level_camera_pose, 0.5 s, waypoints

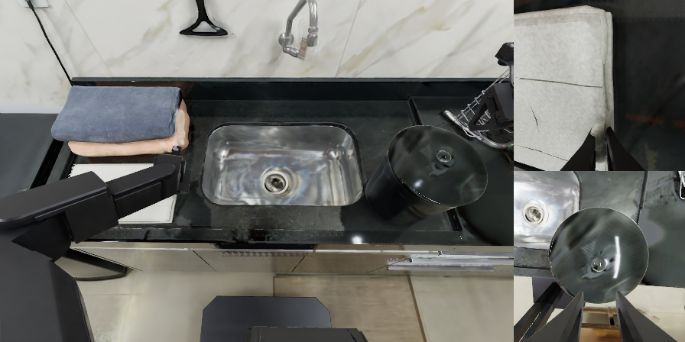R 433 404 316, -1 98 21, 100 0 7, 33. L -271 746 332, -25 97 3, 97 25 -2, 9. Camera 931, -1 88 47, 100 1 0
R608601329499598521600500507033 L432686333475597503597525498009

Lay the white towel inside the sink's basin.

R608601329499598521600499507032 L449638334489596526599512499000
